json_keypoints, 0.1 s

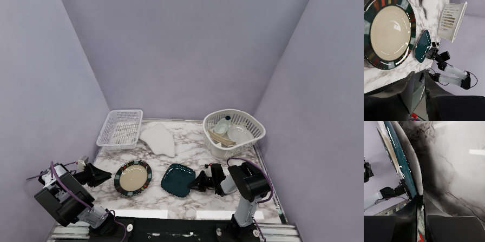R 219 -80 19, 27 83 -49, -19 -46 -87, 6. L 198 349 167, 63 -62 -46, 33 -32 89, 19. Camera -127 -23 902, 71 1 -71, 3 -100 2
{"right": {"points": [186.2, -178.8, 78.2, 221.6, -73.7, 30.5, 216.6, -85.7, 7.6]}, "left": {"points": [122.3, 423.6, 222.1, 204.6, 342.8, 183.7, 191.8, 355.4, 149.4]}}

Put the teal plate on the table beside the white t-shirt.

{"right": {"points": [175.5, -180.1, 72.4, 210.0, -76.4, 21.9, 206.4, -85.6, 4.5]}, "left": {"points": [122.4, 423.8, 222.3, 204.5, 343.2, 183.4, 192.2, 355.4, 150.1]}}
